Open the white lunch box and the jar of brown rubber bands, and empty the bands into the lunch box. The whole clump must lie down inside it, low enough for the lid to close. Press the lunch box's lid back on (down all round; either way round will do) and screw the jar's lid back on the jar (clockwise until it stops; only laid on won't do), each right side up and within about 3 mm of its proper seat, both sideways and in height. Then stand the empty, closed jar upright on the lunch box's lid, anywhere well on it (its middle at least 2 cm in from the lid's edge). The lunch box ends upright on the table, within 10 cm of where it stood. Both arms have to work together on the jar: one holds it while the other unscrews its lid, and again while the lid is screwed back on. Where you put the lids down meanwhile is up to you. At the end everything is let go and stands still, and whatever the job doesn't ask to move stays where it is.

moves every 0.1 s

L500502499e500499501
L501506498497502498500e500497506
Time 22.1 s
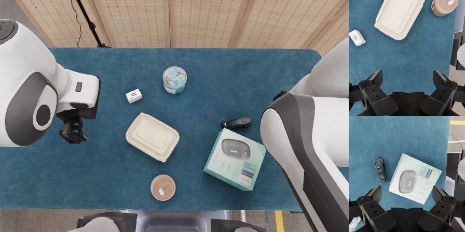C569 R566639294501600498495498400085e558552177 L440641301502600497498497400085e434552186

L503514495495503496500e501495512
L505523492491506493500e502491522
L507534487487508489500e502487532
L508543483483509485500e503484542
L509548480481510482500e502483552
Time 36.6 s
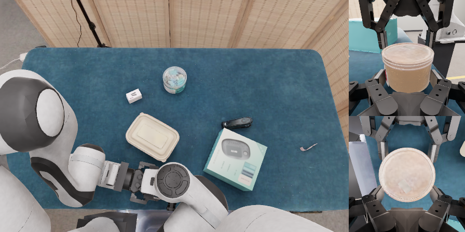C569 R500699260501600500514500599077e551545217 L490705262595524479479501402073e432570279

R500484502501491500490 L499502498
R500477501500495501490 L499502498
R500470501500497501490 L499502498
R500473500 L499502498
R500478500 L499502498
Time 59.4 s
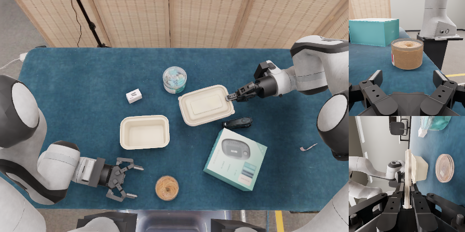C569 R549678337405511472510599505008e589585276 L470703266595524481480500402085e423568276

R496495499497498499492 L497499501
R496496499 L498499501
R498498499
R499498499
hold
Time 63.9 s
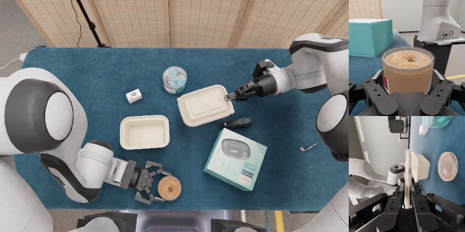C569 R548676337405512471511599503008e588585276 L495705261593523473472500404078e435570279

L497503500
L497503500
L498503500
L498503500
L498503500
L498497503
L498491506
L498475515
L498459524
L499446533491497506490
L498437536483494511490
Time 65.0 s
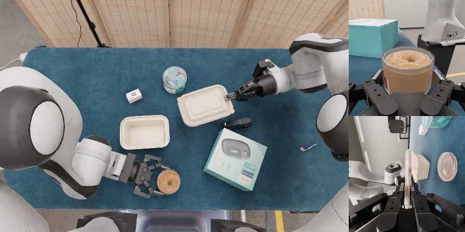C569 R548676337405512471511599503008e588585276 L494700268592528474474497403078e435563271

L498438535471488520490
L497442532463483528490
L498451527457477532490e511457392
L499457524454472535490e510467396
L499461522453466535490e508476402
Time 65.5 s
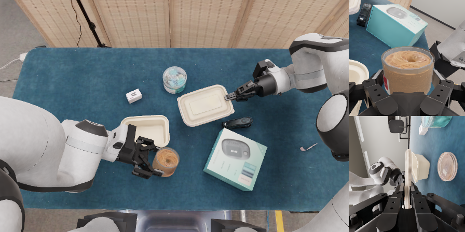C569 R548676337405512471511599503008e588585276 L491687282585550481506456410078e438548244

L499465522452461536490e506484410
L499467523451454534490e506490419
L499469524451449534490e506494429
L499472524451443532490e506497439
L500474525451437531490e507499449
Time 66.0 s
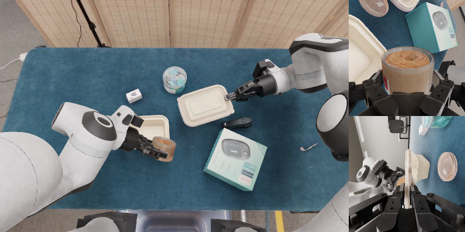C569 R548676337405512471511599503008e588585276 L488681292569572490557437447078e440545224

L500478525451432528490e508501460
L502480526451427526490e509501470
L503483527451422523490e510501481
L503486529452418520490e511501490
L503489530452414517490
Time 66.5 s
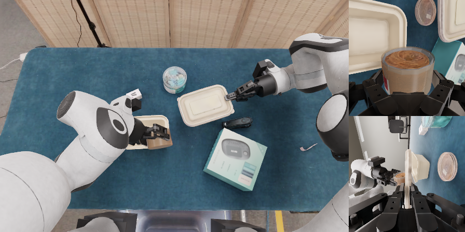C569 R548676337405512471511599503008e588585276 L487678299553585498584448515078e442545216

L502493530453411515490
L502496530454411510490
L503500529456411506490e509500520
L503505527457417498490e505500531
L502511525460425491490e500500540
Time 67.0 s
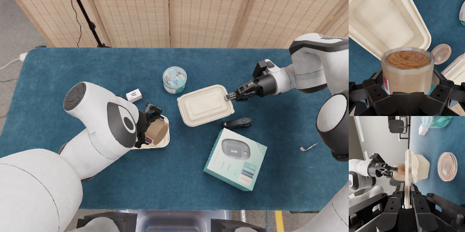C569 R548676337405512471511599503008e588585276 L484677307544590505543474587078e445545218

L501517520464441478490
L501522516471459468490
L500523511479477461490
L499520509487489456490
L499513510494497455490
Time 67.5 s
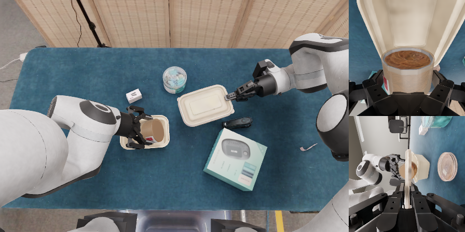C569 R548676337405512471511599503008e588585276 L480685309569572506495497600078e440547235

L499507511498499455490
L501500513500500461490
L503495514501501468490
L507492513501501477490
L509489511501502484490
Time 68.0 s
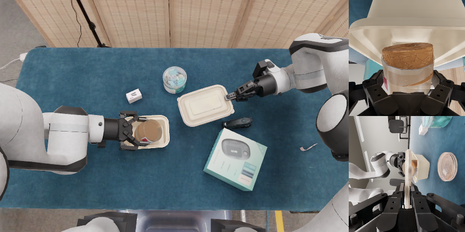C569 R548676337405512471511599503008e588585276 L477689310589546507492499600078e429553254

L510487509500502489490
L509486507500502491490
L508486506500502491490
L508486505500502492490
L506489504500502493490
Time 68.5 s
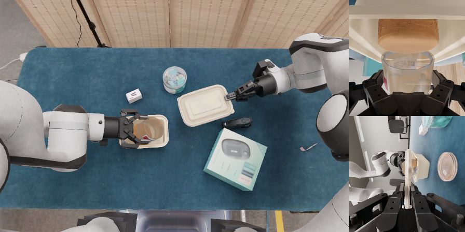C569 R547676337405512471511599503008e588585276 L478687312591541508492499600078e428554256

L505492502499502494490
L504496499499502496490
L503499498
L502500498
L501500498
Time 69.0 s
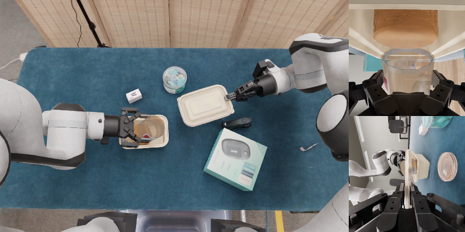C569 R547676337405512471511599503008e588585276 L479686312593537506494500600078e427555258

hold
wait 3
L500495500503501501490
L500491500507502501490
L500479500517506500490
L499467499526510500490
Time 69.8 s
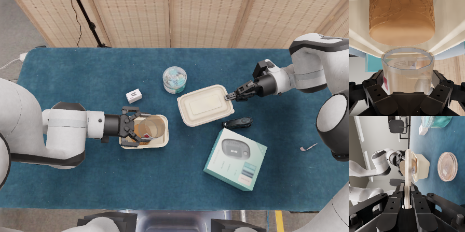C569 R547676337405512471511599503008e588585276 L480684313593536505498492600078e427554257

L493461497540515500490
L485459495550519500490
L473467492558522500490
L464476490562524499490
L458485489564525498490
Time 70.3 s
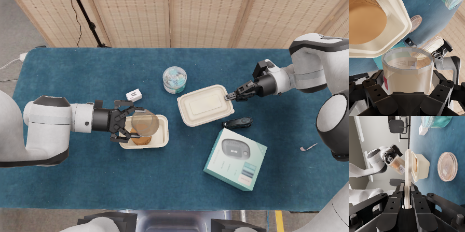C569 R547676337405512471511599503008e588585276 L473672312595532501522435573078e427551249

L457491491565525496490
L457495493566525495490
L458499495566525493490
L457504497566525492490
L456508498566525491490
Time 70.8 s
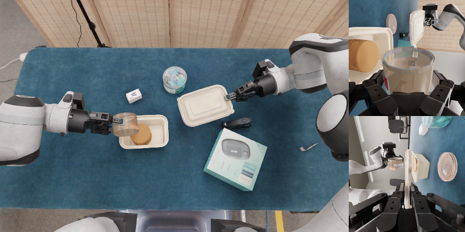C569 R547676337405512471511599503008e588585276 L457670308596529494529404494078e421552251

L455514498566525490490
L454517498566524490490
L453522498565524489490
L452526498565524488490
L452529499564524487490e463533530
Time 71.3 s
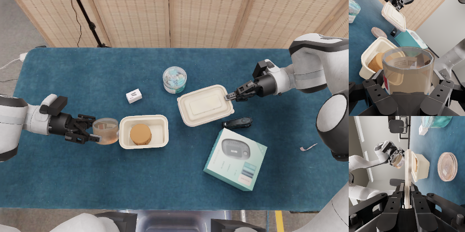C569 R547676337405512471511599503008e588585276 L439677305595527486505440420078e410559258

L452531500563524486490e462536529
L460537501554521487490
L467543502546517488490
L480549504530511490490
L490554505519507492490
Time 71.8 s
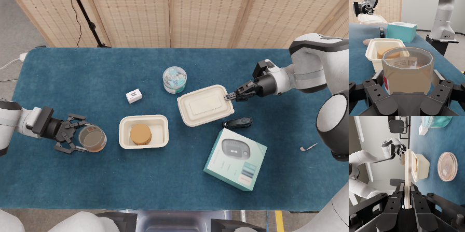C569 R547676337405512471511599503008e588585276 L426690303594526479480492402078e399570267

L497548506510503495490
L500541507507501497490
L500531508505500499490
L500523508505500500490
L500518509505500500490
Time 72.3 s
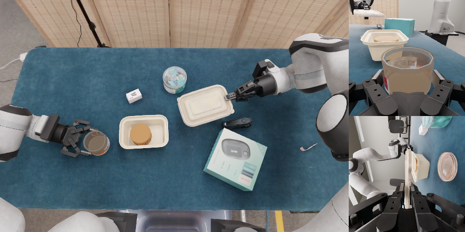C569 R547676337405512471511599503008e588585276 L425703303595523478478496402078e394580273

L500516508505500500490
L501512508505500500490
L501510507504500500490
L502507507504500501490
L502506507504500501490
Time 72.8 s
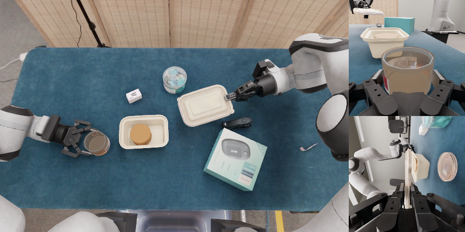C569 R547676337405512471511599503008e588585276 L425704303595523478478497403078e393582274

L502506507504500501490
L502506507504500501490
L502506506503500501490
L501506504
L500505503
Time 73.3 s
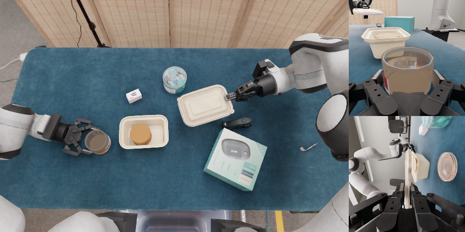C569 R547676337405512471511599503008e588585276 L426705305595524477477499403078e393582274

L499505501
L499505501
L499505500
L499505500
L499505500
L499505500
L499505500
L499505500
L499505500
R494500497 L499505500
R489500495500501499492 L499505500
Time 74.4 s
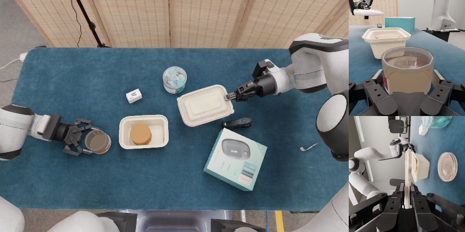C569 R547677337405512471511599503008e588584275 L426705305595523478477500403078e392583274

R472499487501503498492 L499505500
R457498478501505497492 L499505500
R438494467501508496492 L499505500
R425489458501509495492 L499505500
R418487451501510494492 L499505500
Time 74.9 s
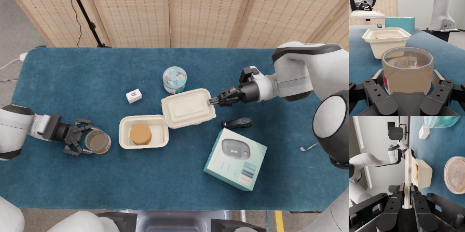C569 R529678333403513479512599503008e581577273 L426705305595523478477500403078e392583274

R417486447500511493492 L499505500
R421487447500511493492 L499505500
R427489448501511493492 L499505500
R440496455501508494492 L499505500
R450503462501506495492 L499505500
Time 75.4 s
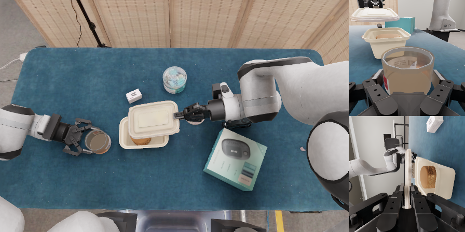C569 R499677318402518490518598501008e569564263 L426705305595523478477500403078e392583274

R465509473501503496492 L499505500
R475513481501502498492 L499505500
R486513489 L499505500
R493512495 L499505500
R497512498 L499505500
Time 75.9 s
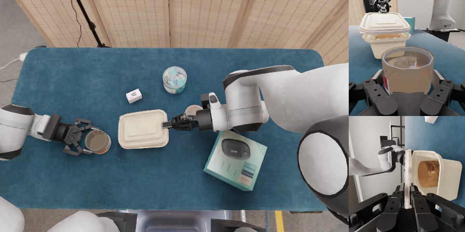C569 R491682312402521493521598501008e565563262 L426705305595523478477500403078e392583274

R498512499 L499505500
R497508500 L499505500
R497504501 L499505500
R497501502500500501514 L499505500
R498500503500500500509 L499505500
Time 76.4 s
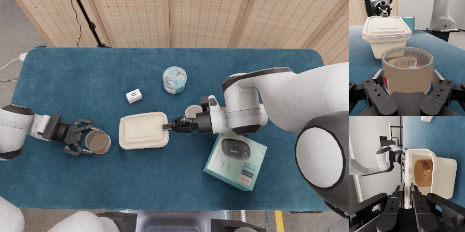C569 R491684312402521493521598501013e565564264 L426705305595523478477500403078e392583274

R498499503500500500508 L499505500
R498499503 L499505500
R497499503 L499505500
R497499502 L499505500
R498500502 L499505500
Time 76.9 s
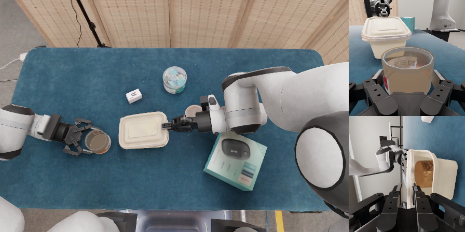C569 R490684312402521493521598501017e565564264 L426705305595523478477500403078e392583274

L499505500
L499505500
L499505500
R505499500 L499505500
R510498501 L499505500
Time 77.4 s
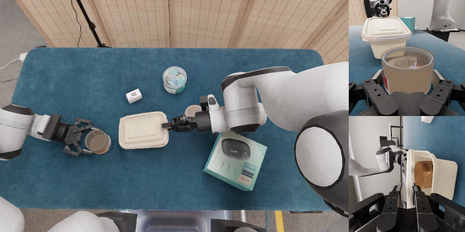C569 R490684313402521493521598501017e565565264 L426705305595523478477500403078e392583274

R518496501 L499505500
R525495501 L499505500
R526494499 L499505500
R525492498 L499505500
R517491496 L499505500
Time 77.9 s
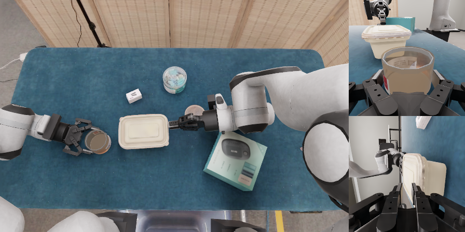C569 R497685315403522495522598501017e568565264 L426705305595523478477500403078e392583274

R510490495500497502500 L499505500
R505490493500497502500 L499505500
R503490493499497502500 L499505500
R503490493499497501500 L499505500
R503491493499497501500 L499505500
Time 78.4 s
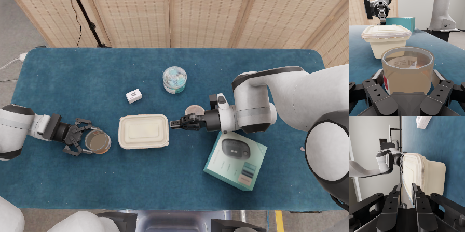C569 R498684314402521495521598501017e569564264 L426705305595523478477500403078e392583274

R504492495 L499505500
R503494496 L499505500
R501496497 L499505500
R500498497 L499505500
R499500497 L499505500
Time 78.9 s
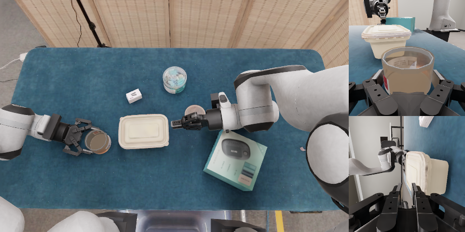C569 R499682314402520493520598501017e569564263 L426705305595523478477500403078e392583274

R499501497 L499505500
R500501497 L499505500
R501501498 L499505500
L499505500
L499505500
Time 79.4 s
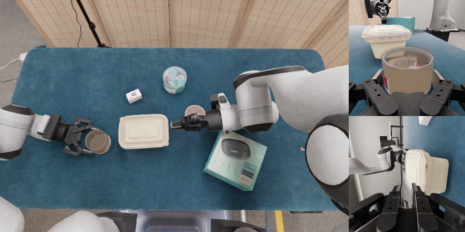C569 R499682313402520492521598500017e568563262 L426705305595523478477500403078e392583274

L499505500
L499505500
L499505500
R500494501 L499505500
R500488501 L499505500
R495482500503499496483 L499505500
R489478500504499493483 L499505500
R475485498509496482487 L499505500
R463495497512493472500 L499505500
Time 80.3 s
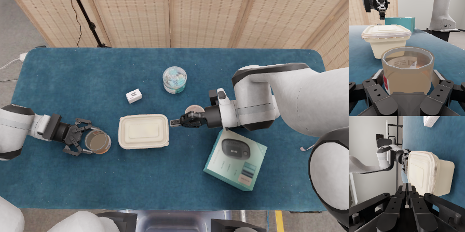C569 R497678314405529491528596506002e564558256 L426705305595523478477500403078e392583274

R450504495516489462500 L499505500
R442508494518486456500 L499505500
R444510494518484456500 L499505500
R448510498517484459499 L499505500
R460513504513487469499 L499505500
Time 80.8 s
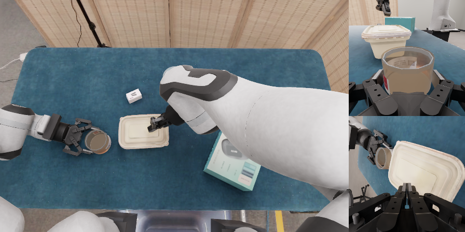C569 R477681309435574485568566533002e550552243 L426705305595523478477500403078e392583274

R470518509509491477499 L499505500
R484524511505496487499 L499505500
R492529513503499494499 L499505500
R495530513 L499505500
R495529512 L499505500
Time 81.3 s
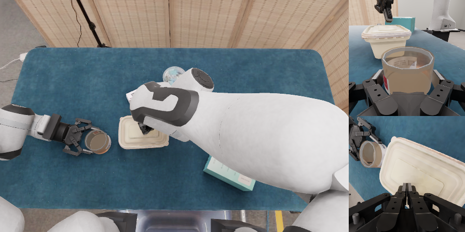C569 R473686309448585486575552540002e546553244 L426705305595523478477500403078e392583274

R493526512 L499505500
R492523512 L499505500
R491517512 L499505500
R491513511 L499505500
R491505511 L499505500
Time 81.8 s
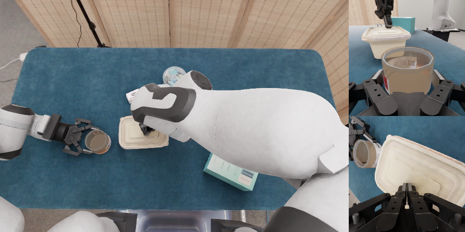C569 R474690309449585486575552540002e545555247 L426705305595523478477500403078e392583274

R492499510 L499505500
R497489512502499500540 L499505500
R502480512503498498540 L499505500
R522480517506495493540 L499505500
R539483519507492490540 L499505500
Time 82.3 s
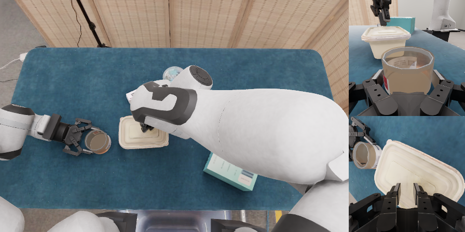C569 R476686313453587488576547545028e546554245 L426705305595523478477500403078e392583274

R559490522509489485540 L499505500
R573496522510487482540 L499505500
R580500522510485479540 L499505500
R582501522509484478536 L499505500
R580502521508484478527 L499505500
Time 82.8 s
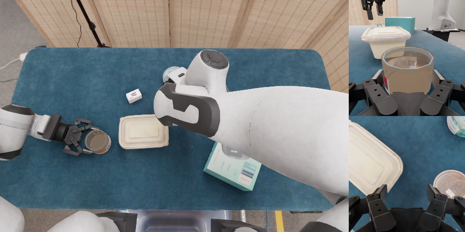C569 R505685323478597494574521564072e550551241 L426705305595523478477500403078e392583274

R577502521508484479518 L499505500
R563513517506487482509 L499505500
R550523514504489485500 L499505500
R528538509503493491500 L499505500
R511551507502496495500 L499505500
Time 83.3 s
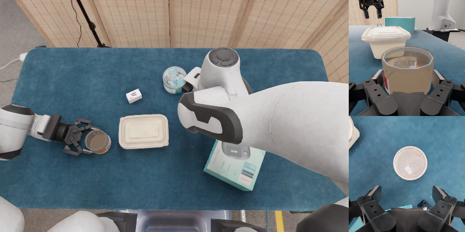C569 R527690327499600498566502575085e553551243 L426705305595523478477500403078e392583274

R499551507 L499505500
R495546507 L499505500
R493531508 L499505500
R493518510 L499505500
R493509511 L499505500
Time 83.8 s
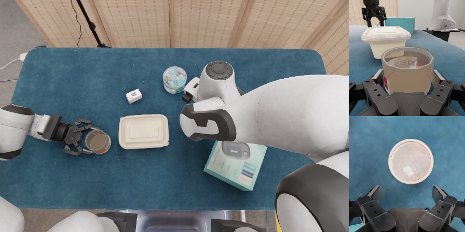C569 R528701326500600497565502576085e552555251 L426705305595523478477500403078e392583274

R493505512 L499505500
R493505512 L499505500
R494506510 L499505500
R495507507 L499505500
R497506503 L499505500
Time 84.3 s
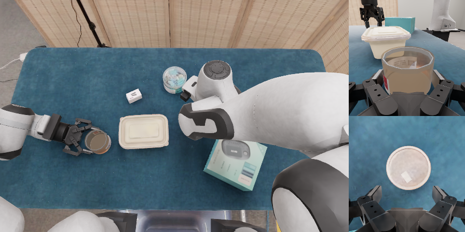C569 R527702329500600500565500576085e552556253 L426705305595523478477500403078e392583274

R499504501 L499505500
L499505500
R501498500 L499505500
R501497500 L499505500
R501497499 L499505500
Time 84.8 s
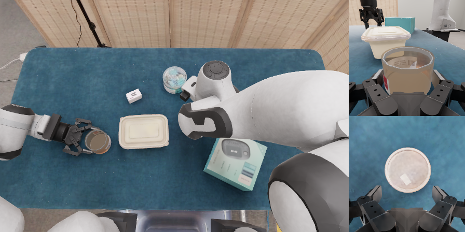C569 R527703329500600500565500576085e552557254 L426705305595523478477500403078e392583274

R501497498 L499505500
R501498498 L499505500
R501498498 L499505500
R501498498 L499505500
R501498498 L499505500
R503501497 L499505500
R505505495 L499505500
R507513494 L499505500
R508521493 L499505500
R505524494 L499505500
R503526496 L499505500
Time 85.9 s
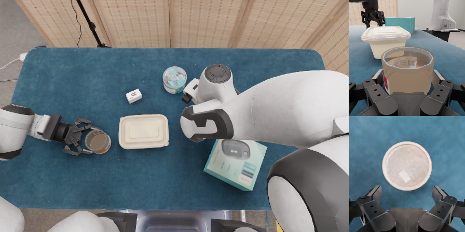C569 R529706328501600500565500576085e552558255 L426705305595523478477500403078e392583274

R501520498 L499505500
R500514499 L499505500
R497509502 L499505500
R494506505 L499505500
R492505507 L499505500
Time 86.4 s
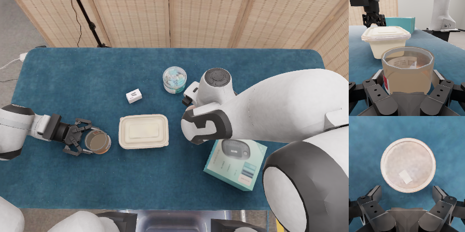C569 R529709327500600499565500576085e551560257 L426705305595523478477500403078e392583274

R489505509 L499505500
R489505510 L499505500
R489506511 L499505500
R492507508 L499505500
R494507506 L499505500
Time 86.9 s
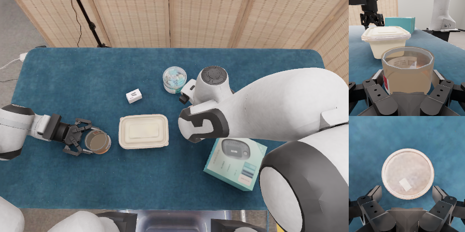C569 R526709330500600501565499576085e551560258 L426705305595523478477500403078e392583274

R496508504 L499505500
R497507503 L499505500
R497507502498501500460 L499505500
R497506502498501500460 L499505500
R497506501499500500460 L499505500
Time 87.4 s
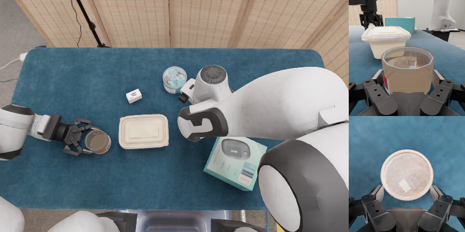C569 R526709330500600501565499576078e550560258 L426705305595523478477500403078e392583274

R498507500499500500460 L499505500
R498506500499500500460 L499505500
R498506500499500500460 L499505500
R498506500 L499505500
R498506500 L499505500
R498506500 L499505500
R498506500 L499505500
R498506500 L499505500
R498506500 L499505500
R498506500 L499505500
R498506500 L499505500
R498506500 L499505500
R498506500 L499505500
R498506500 L499505500
R499505500499500500514 L499505500
